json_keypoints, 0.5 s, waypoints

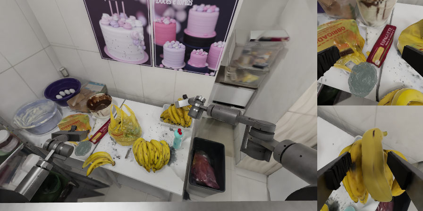R 823 -181 256, 61 18 -77, 29 -96 0, 55. L 617 527 204, 70 0 -71, -3 -100 -3, 96. Base. Camera 61 -1 1087, 66 0 -75, -1 -100 0
{"right": {"points": [749.2, -203.3, 347.6, 812.3, -145.4, 255.6, 833.7, -217.1, 255.5]}, "left": {"points": [532.4, 527.0, 289.4, 615.2, 469.4, 202.4, 618.2, 585.2, 205.6]}, "base": [0.0, 0.0, 0.000]}

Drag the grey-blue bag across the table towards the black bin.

{"right": {"points": [730.9, -209.7, 370.4, 788.0, -131.5, 278.7, 821.5, -242.6, 278.3]}, "left": {"points": [532.5, 527.2, 289.4, 615.3, 469.5, 202.4, 618.3, 585.3, 205.6]}, "base": [-0.1, 0.3, 0.000]}
